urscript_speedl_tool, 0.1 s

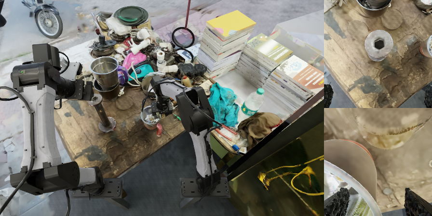R 6 855 506, -9 100 -3, 98 9 19, 59. L -298 547 413, 3 89 46, 100 -2 -2, 94. Camera 940, 1 84 54, 100 -2 0

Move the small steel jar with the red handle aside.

speedl(in_tool([0.000, 0.000, 0.000, 0.00, 0.00, 0.00]), a=5) # right
rq_move(109) # right
speedl(in_tool([0.000, 0.000, 0.000, 0.00, 0.00, 0.00]), a=5) # left
rq_move(0) # left
